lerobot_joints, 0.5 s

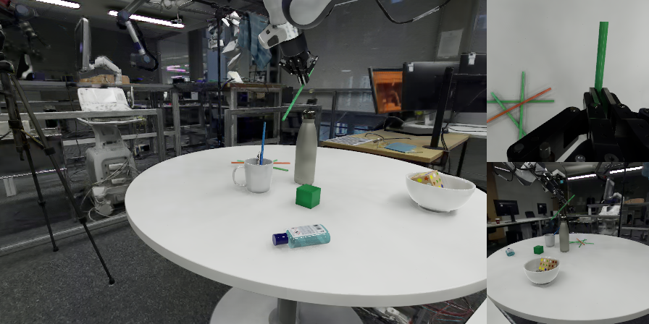R joints -1 23 14 -87 -49 109 -80, 719 -18 344, 23 -62 -75, -94 -34 -1, 7. Camera 80 622 305, 81 -52 -26, -54 -84 1
{"j1.pos": -0.8, "j2.pos": 23.4, "j3.pos": 14.1, "j4.pos": -86.7, "j5.pos": -48.7, "j6.pos": 108.6, "j7.pos": -80.4, "grip.pos": 8}

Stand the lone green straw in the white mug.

{"j1.pos": 5.9, "j2.pos": 31.4, "j3.pos": 12.7, "j4.pos": -82.4, "j5.pos": -64.2, "j6.pos": 112.8, "j7.pos": -77.6, "grip.pos": 0}
